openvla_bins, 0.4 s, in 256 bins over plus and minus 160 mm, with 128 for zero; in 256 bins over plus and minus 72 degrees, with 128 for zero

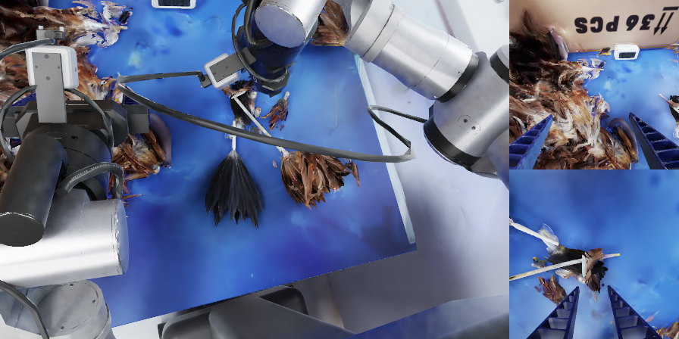R -11 -171 721, -29 20 94, -48 -88 3, 38. L -234 -109 527, -21 -65 73, 97 -5 23, 103. Camera 711, 22 -23 -95

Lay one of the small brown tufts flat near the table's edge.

125 131 134 128 128 128 94 128 128 128 128 128 128 255
